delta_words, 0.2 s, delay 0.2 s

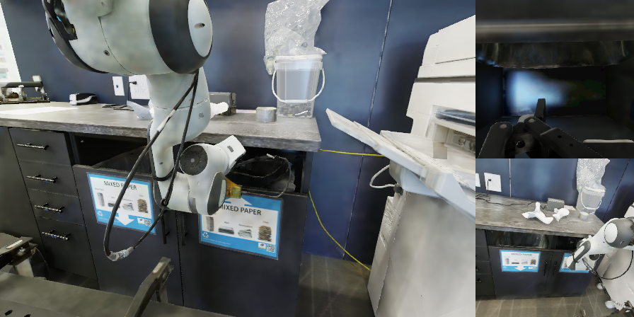R -10 289 815, 26 35 90, -96 -1 28, 88. Camera 150, 0 31 95, 100 -1 0

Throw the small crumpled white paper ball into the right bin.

R left 16 up 14 near 57 tipnear 7 tipleft 2 open 1
